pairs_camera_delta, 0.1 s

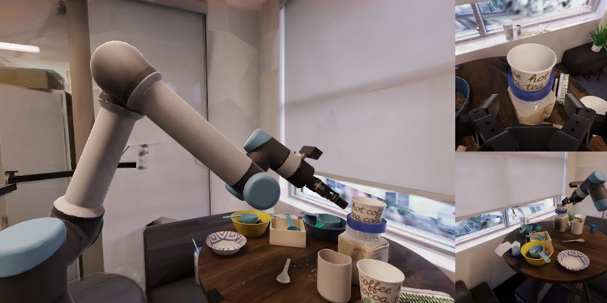R 308 139 634, 80 59 4, 0 6 -100, 85. Camera 414, -1 -100 -6

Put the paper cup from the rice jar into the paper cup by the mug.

position x=+25 y=+19 z=+2 rotation rx=-0.4 ry=+0.3 rz=-4.7 grip=+1
